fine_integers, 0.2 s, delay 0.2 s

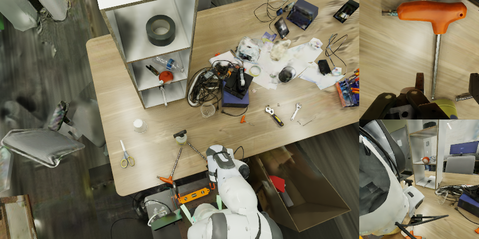R 304 -120 123, 31 19 -93, -52 85 0, 47. Camera 239 118 1427, 26 -8 -96, -25 -97 2
30358,-11957,12315,-7494,26730,1432,4668

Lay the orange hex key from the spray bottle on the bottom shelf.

31979,-10658,7187,-7547,26717,1393,4643
